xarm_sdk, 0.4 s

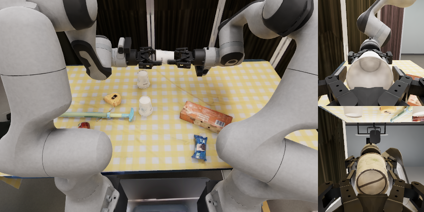R 550 -19 214, -6 100 0, -100 -6 1, 56. L 549 27 217, 6 -100 0, -100 -6 0, 81. Camera -196 -2 739, 65 3 -76, 4 -100 -1
right.set_servo_cartesian([550.3, -19.5, 213.9, 67.4, 89.4, 160.8])
right.set_gripper_position(563)
left.set_servo_cartesian([548.7, 27.0, 217.3, 129.7, -89.8, -36.5])
left.set_gripper_position(814)

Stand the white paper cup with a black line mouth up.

right.set_servo_cartesian([550.3, -19.5, 213.8, 74.6, 89.5, 168.0])
right.set_gripper_position(850)
left.set_servo_cartesian([547.4, 26.3, 217.7, 125.2, -89.7, -32.1])
left.set_gripper_position(690)
